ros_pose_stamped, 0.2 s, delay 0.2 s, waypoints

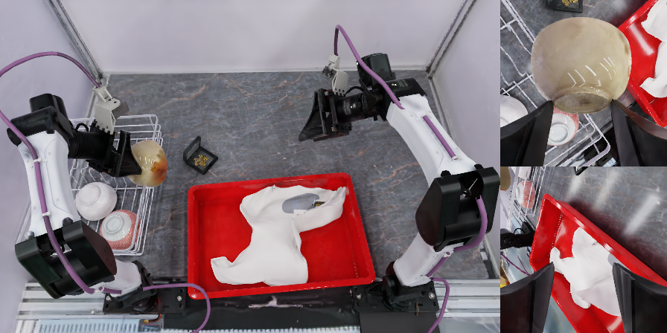R 338 -106 226, 18 79 -59, 42 -60 -68, 65. L 265 321 228, 38 -53 -76, -54 -79 29, 59. Camera -152 15 957, 48 3 -87, 0 -100 -3
right_pose: {position: {x: 0.3384, y: -0.1059, z: 0.2256}, orientation: {x: -0.877, y: -0.156, z: -0.177, w: 0.418}}
right_gripper: {position: 0.0651}
left_pose: {position: {x: 0.2650, y: 0.3205, z: 0.2281}, orientation: {x: 0.909, y: -0.229, z: 0.265, w: 0.226}}
left_gripper: {position: 0.0595}

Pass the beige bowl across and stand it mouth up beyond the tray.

right_pose: {position: {x: 0.3607, y: -0.0745, z: 0.2528}, orientation: {x: -0.840, y: -0.105, z: -0.157, w: 0.508}}
right_gripper: {position: 0.0603}
left_pose: {position: {x: 0.2905, y: 0.2520, z: 0.2452}, orientation: {x: 0.869, y: -0.173, z: 0.312, w: 0.344}}
left_gripper: {position: 0.0191}
